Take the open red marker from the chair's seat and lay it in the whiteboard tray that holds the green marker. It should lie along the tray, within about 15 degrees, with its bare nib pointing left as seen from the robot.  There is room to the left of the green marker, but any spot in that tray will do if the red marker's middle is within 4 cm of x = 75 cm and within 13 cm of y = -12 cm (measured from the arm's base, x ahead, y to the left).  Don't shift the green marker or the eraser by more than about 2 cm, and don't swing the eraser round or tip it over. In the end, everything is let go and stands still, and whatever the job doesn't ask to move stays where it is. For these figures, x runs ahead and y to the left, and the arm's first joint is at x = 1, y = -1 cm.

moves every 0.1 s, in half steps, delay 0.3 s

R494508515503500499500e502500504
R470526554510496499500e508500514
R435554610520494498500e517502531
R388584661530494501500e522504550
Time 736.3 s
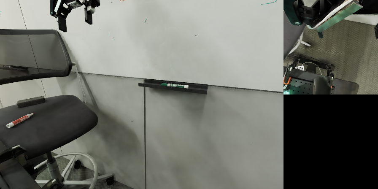C521 R458494353506593463405517527088e403407273

R341606689536494503500e523506567
R308614695540498507500e518510580
R359584632526500506500e511508560
R353576615526504511500e505510559
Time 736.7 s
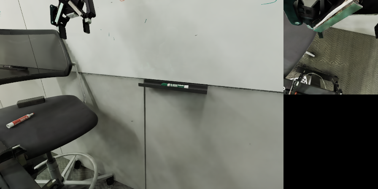C521 R445503373508597476404514524088e405407278

R353568606527506514500e498512555
R350562597527506514500e493512551
R378550569519506511500e493510540
R426530538510506506500e495506525
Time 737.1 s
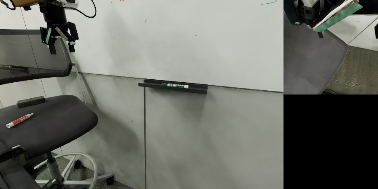C521 R419517394505600492403507524088e406409288

R471514518506506506500
R495502509502506504500
R500498504502504504500
R501498503
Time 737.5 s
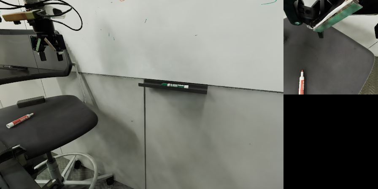C521 R404523402501600499403502525088e405410293

R501498503
hold
hold
hold
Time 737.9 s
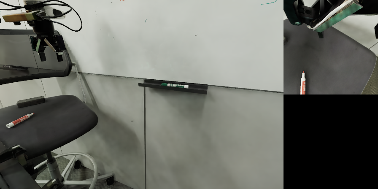C521 R404523403500600499403501526088e405410293

hold
hold
R489514498e498500503
R463552496501500498500e497506521
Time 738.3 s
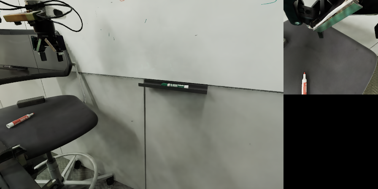C521 R404523403500600500404500527088e405410294

R423608489500498496500e491514546
R376664473499496495500e484526574
R345704452499492495500e474536594
R331716428499490495500e465546602
R383654442499492495500e471536576
R395634431499492497500e469536568
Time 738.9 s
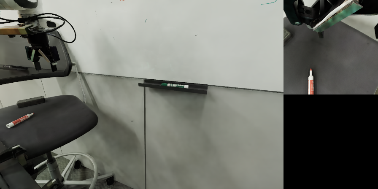C521 R389541400500600501403499526088e403413300

R413608435501492498500e471532553
R430584442501494498500e474526540
R455556459e482518526
R477528480
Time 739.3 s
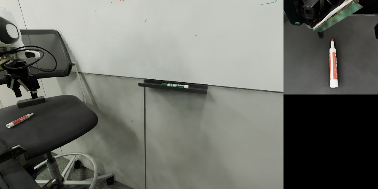C521 R370565390499600500403500523088e399418311

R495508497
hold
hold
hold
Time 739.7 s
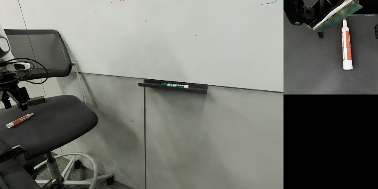C521 R364571384499600499402499522088e397420315

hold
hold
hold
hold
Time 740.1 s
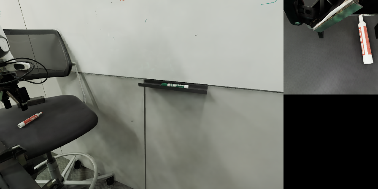C521 R364571384500600500402500521088e397420315

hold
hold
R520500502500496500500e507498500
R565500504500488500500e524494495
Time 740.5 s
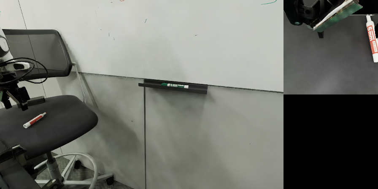C521 R364571384500600500402500521088e397420315

R609498504499482502500e539490488
R617496502499480502500e543488486
R585494497501486503500e533488484
R542490492502490501500
R507488488502492501500
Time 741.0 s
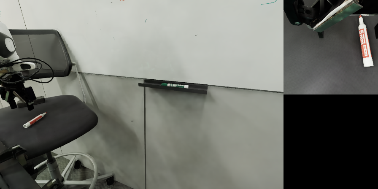C521 R375572386501600499401501516088e400420315

R495486488502494501500
R497486489
R499488490
R501490491
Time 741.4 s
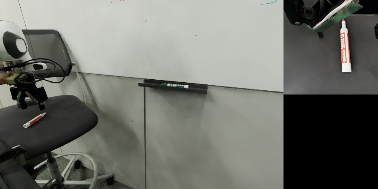C521 R381573386501600499401501513088e403420315

R500492493
R498496496
hold
hold
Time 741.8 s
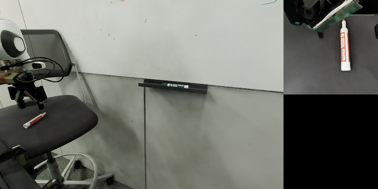C521 R381571385501600500401501511088e402419313

hold
hold
hold
hold
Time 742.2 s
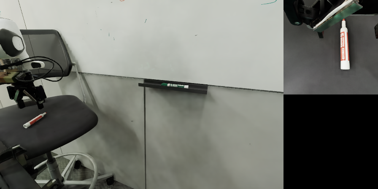C521 R381571385501600500401500511088e402418313

hold
hold
hold
hold
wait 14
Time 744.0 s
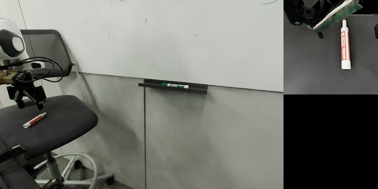C521 R380571385500600500401500512088e402419313

hold
R501530503500500500469
R500558504500500500469
R501562505500500500472
R504562505499500497482
R505556508499500497493
R504542509
